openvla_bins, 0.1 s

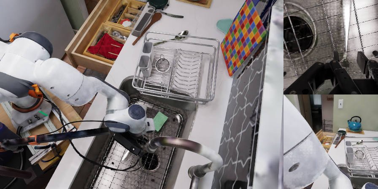R -36 253 1058, -5 55 84, -81 -51 29, 38. Camera 1135, 0 -45 -89

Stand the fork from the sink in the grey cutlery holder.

128 130 130 128 128 128 110
